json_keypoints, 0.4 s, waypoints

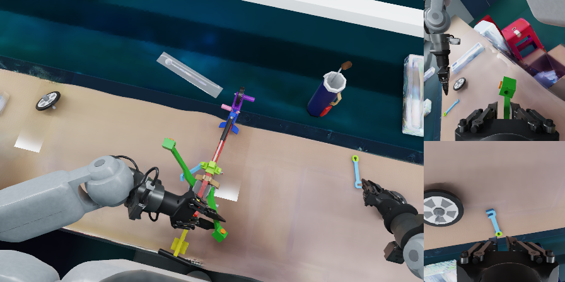R 415 -392 80, 61 17 -77, -3 98 19, 18. L 205 -30 172, -6 -86 -51, -78 36 -51, 22. Camera 136 -28 1060, 28 7 -96, 24 -97 0
{"right": {"points": [341.6, -412.3, 173.2, 415.2, -410.6, 76.5, 414.2, -373.2, 83.9]}, "left": {"points": [212.3, 72.6, 234.0, 188.4, -22.4, 161.5, 221.4, -37.6, 182.9]}}

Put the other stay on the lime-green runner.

{"right": {"points": [355.7, -413.6, 130.7, 441.3, -412.0, 44.5, 432.8, -375.3, 44.9]}, "left": {"points": [212.1, 72.6, 233.8, 188.1, -22.4, 161.3, 221.3, -37.7, 182.8]}}
